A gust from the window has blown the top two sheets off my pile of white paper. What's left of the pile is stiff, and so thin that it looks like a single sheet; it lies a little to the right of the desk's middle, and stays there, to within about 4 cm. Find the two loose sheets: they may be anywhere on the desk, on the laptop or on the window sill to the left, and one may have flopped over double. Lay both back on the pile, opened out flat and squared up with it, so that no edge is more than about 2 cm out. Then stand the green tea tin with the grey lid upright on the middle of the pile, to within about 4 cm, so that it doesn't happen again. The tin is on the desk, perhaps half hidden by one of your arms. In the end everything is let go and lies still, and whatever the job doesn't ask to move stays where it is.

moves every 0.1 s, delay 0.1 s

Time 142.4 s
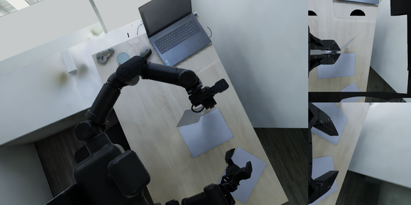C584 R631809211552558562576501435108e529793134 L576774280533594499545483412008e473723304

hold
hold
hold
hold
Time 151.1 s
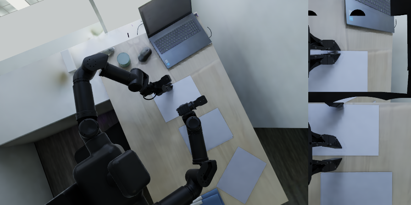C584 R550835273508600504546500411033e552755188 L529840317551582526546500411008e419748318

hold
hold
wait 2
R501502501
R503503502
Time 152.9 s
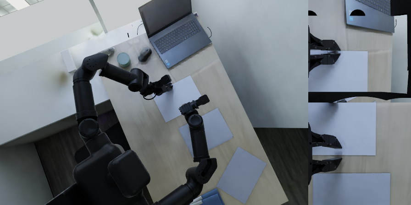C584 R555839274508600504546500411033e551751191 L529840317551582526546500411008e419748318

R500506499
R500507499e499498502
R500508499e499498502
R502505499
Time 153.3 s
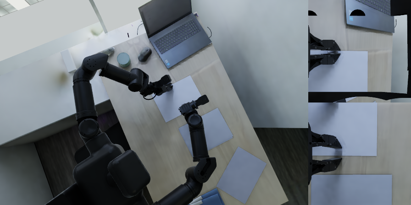C584 R554841274508600504546500411033e550752192 L529840317551582526546500411008e419748318

R501505500
R501506500
R501506499
R500500500
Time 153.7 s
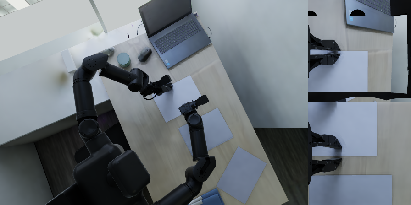C584 R555843275508600504546500411033e550751193 L529840317551582526546500411008e419748318

hold
hold
hold
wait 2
R500500500500500500467
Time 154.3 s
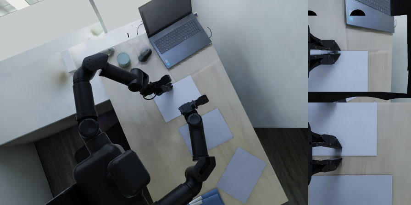C584 R555842275508600504546500411033e550751193 L529840317551582526546500411008e419748318

R500500500500500500467
R501500499500500500475
R499501500501500500491
R500501499500500500492
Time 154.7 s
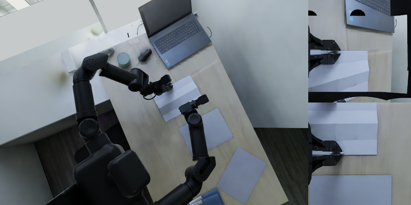C584 R555842275509600504546500411008e550751193 L529840317551582526546500411008e419748318

R500501499500500500492
hold
hold
hold
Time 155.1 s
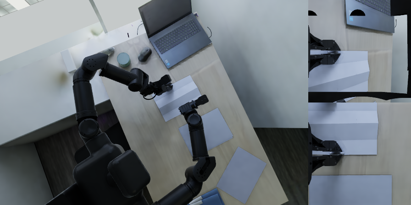C584 R555842275509600504546500411008e550751193 L529840317551582526546500411008e419748318

hold
R501492499500500501492 L501492499
R501483499 L502483498
R503467501 L505468495
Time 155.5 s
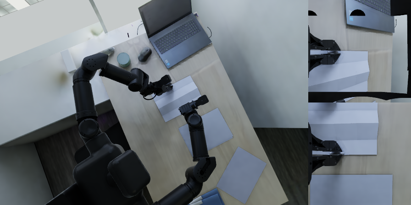C584 R554841273508600503546499411008e551750191 L529837316550582526546500411008e419746318

R503454504 L508458492
R511458495 L515461485
R518467485 L519471481
R524482476 L522486473
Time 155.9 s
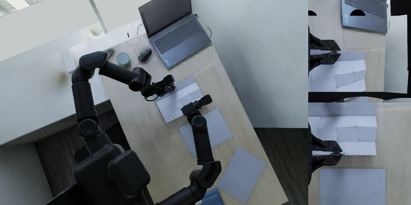C584 R557828271508600504547500412008e555746187 L532825312550582527546500411008e420744319

R524490475 L524495471
R522495476 L522500472
R522495476 L521502473
R523495475 L522502474
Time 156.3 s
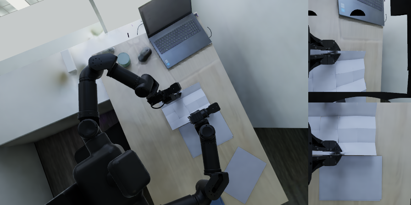C584 R566826260507600503546500411008e562744177 L541822301551582526546500411008e431746319

R524495475 L522502472
R524495475 L522502473
R524495475 L522502473
R525495474 L522501474
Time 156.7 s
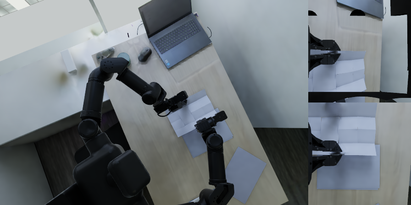C584 R574825249507600504547500412008e565743166 L551823289551582526545500411008e443749317

R524495474 L522501474
R525496474 L523501473
R524496474 L523501473
R525497473 L522501473
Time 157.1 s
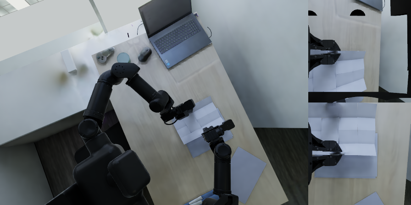C584 R585825236507600504547500412008e567741156 L561823276551582526545500411008e457752311

R525497472 L522501473
R525497473 L522501474
R525503473 L522507475
R524509474 L521513476
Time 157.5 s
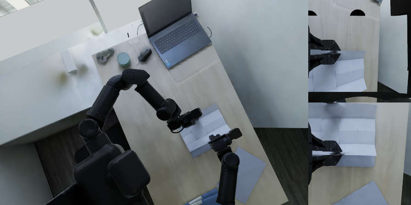C584 R592825227507600505547501412008e568740149 L569823267551582526545500411008e467754305

R517509480 L514513483
R509514488 L506518493
R505518494 L502522500
R503520494 L499524499
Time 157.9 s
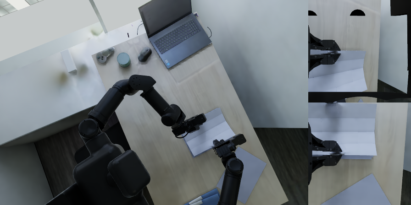C584 R599831220508600505546501411008e568740145 L574829261551582526545500411008e473758299

R502512497 L499515499
R501509500 L499512500
R501509501 L500512502
R500509500 L498513502
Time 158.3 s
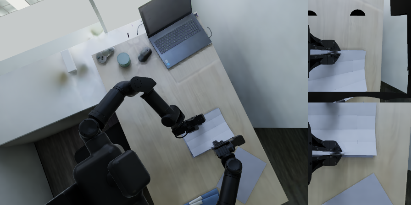C584 R599835219508600505546500411008e568742145 L574833260551582526546500411008e474760298

R500508500 L498511501
R500507501 L499510501
R500507501 L499510501
R501507501 L499510501
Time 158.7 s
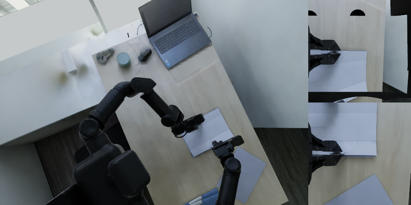C584 R599839218508600504546500411008e567743146 L574837261551582526546500411008e473761297

R500505501 L499508501
R500502501 L499505501
L499502501
R500500502
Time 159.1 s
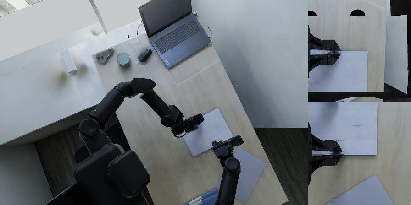C584 R600841218508600504546500411008e567744146 L574839261551582526546500411008e473762297

L499502500
L499502500
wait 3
R500499501500500500519 L500500500500500500519
R500499501500500500519 L500500500500500500520
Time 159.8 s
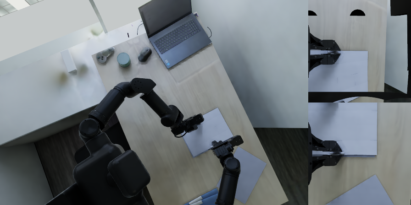C584 R599841218508600504546500411009e567744146 L574839261551582526546500411009e473762297

R500499500500500500516 L500500500500500500516
R501499499499500500507 L500500501500500500507
hold
hold
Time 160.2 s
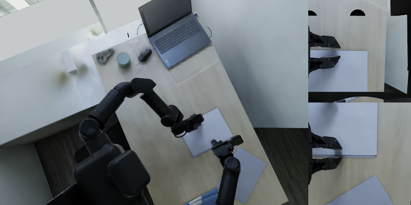C584 R599840218508600504546500411026e567744147 L574839261551582526546500411026e473762297

hold
hold
R500495500 L500495500
R500490500 L500490500
R500477501 L501476499
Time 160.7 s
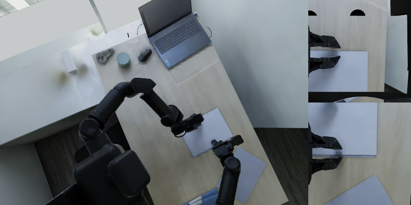C584 R599839218507600503547499411026e568743146 L573838261550582526546500411026e473761298

R501467500 L502464499
R509467498502499497500 L496468506500499499500
R515474493502497495500 L489478514500498499500
R520481485501495493500 L481485520500497500500
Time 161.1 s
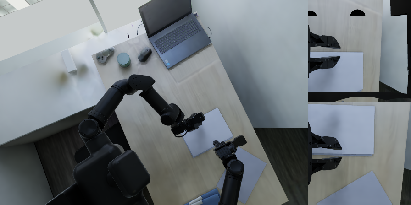C584 R601828216510599503548498412026e568739142 L571828264550582527547501412026e470757302

R523484483501494492500 L479482522500496499500
R524485480502495492500 L478481522500496499500
R515489488502497495500 L487487512
R517494486501497495500 L487490513500497499500
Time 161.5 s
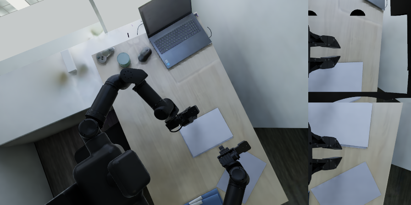C584 R610824209520598506554494416026e567736135 L563823273548582530552501414026e461755308

R523497483501494493500 L480491520500496500500
R529497475502494491500e495503477 L475491526500495500500e474488516
R517497485502497495500e496504484 L486493514e485489510
R514500485501497496500 L485495514500498499500
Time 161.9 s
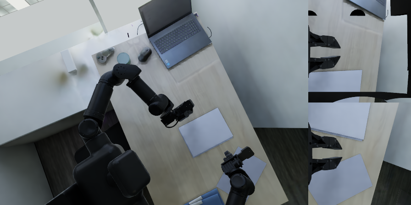C584 R619823201529595509559490420026e566736129 L555820281547582533557501418026e453752313

R521499483502494494500 L479496519500497500500
R527498475502494492500 L475497526500496500500
R517499483501497495500 L485497514
R515500484501497495500 L484498515500498500500
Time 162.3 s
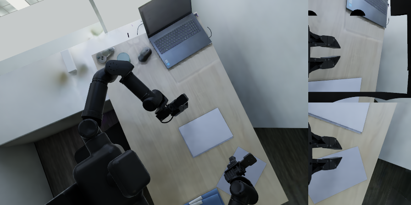C584 R627823194536592513564486424026e564736122 L547820290545582535561501420026e444750316

R521499482502494493500 L479497519500497500500
R526500473502494493500 L474497526500495500500
R515501482501496496500 L485497515
R515502481501496496500 L485497515500498499500
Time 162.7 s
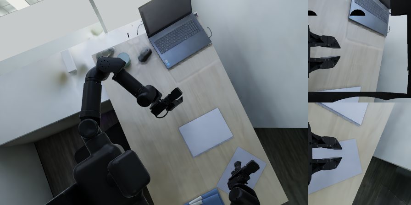C584 R636822187543588518568482429026e561735115 L539819298543582537565501424026e434748318

R521502480502494494500 L479497520500497499500
R526502470502494493500 L474498526500496500500e471488503
R514503481501496496500 L484498514e484491502
R515503481501497496505 L485497515500497500500
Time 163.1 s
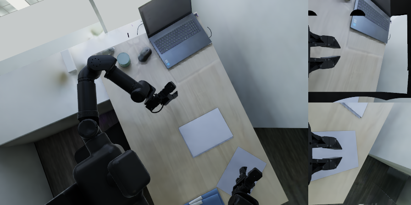C584 R644822180548584525572478434026e558735110 L531818307542582539568500427026e425745319

R521502480502494494505 L480497519500496500500
R526503469502494493500 L474498525500496500500
R515504478501497496500 L484498515
R515506479501497496500 L484497516500497500500
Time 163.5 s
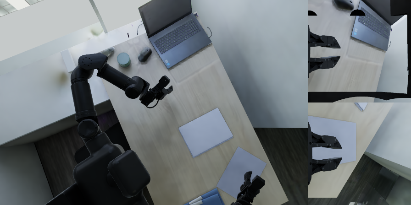C584 R652822173553579532575474440030e556735106 L522818315540582541572500430026e415743318

R520506480503493494500 L480496520500497500500
R524509469502494493500 L475497526500496500500
R515509476501497496500 L486497515
R512516482501496497500 L486497515500497500505
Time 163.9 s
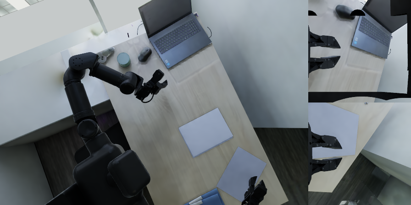C584 R660823168556573540578470445030e555737105 L515817323537582543575501434026e407741317

R514522484503493495500 L481496520500497499505
R515531479502493494500e503528513 L475496527500495499500
R508525483500496497500e501522510 L485496517
R502513492 L486496516501497500500
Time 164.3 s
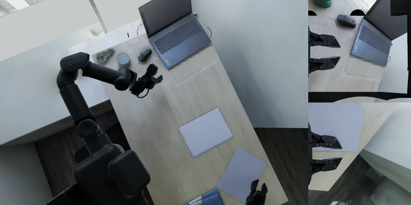C584 R665832161557567548581466452030e555743108 L506817331535582545579500438031e398738314

L481496522501497500500
R501498502 L477496526500496500500
R501499501 L485496519500497500500
R501499501 L488496515500498499500
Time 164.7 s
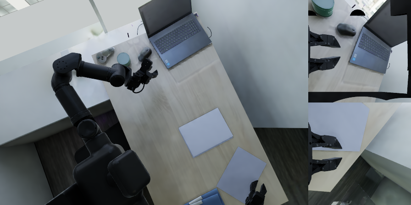C584 R666832161557567548581466452030e556745108 L498816339532582546581501442031e392737311

L489497513500498499500
L488497515
L492497511501498500500
L493497510
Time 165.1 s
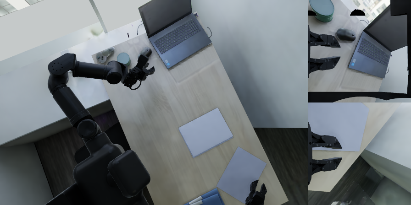C584 R666832161557567548581466452030e556745108 L494816344532582547583500444031e389736309

L495497507
L496497507
L497497507500499499500
L496497507
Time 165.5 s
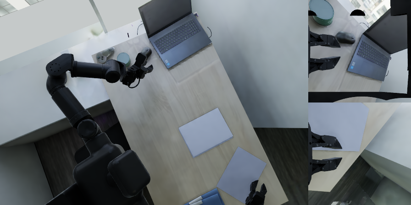C584 R666832161557567548581466452030e556745108 L492816346531582548583500445031e387736308

L496497506500499500500
L498498504
L500498502
L500498501
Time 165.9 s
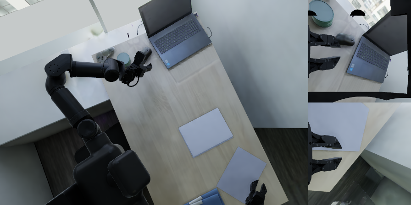C584 R666832161557567548581466452030e556745108 L490816348531582548584500446031e386735308

L501498501
L501498501
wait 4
R500502501
R500505502
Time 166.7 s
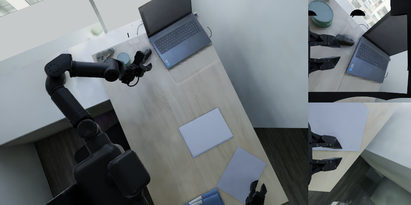C584 R666832161557567548581466452030e556745109 L490815348531582548584500446031e386735308

R499507503
R499507502
R499508501
R500508501
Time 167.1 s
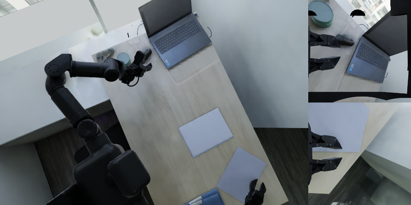C584 R666834162557566548581466452030e556747110 L490815348531582548584500446031e386735308

R499509501
R499509500
R499510498
R499510498
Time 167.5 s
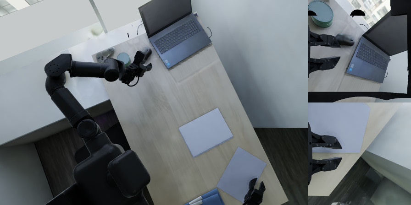C584 R666837163557566548580466451030e557749112 L490815348531582548584500446031e386735308

R498510498
R498510498
R498510498
R498510499
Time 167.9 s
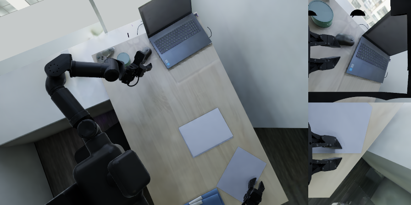C584 R667839163558566548580466451030e557750113 L490815348531582548584500446031e386735308

R500500500500500500500
R500500500
hold
hold
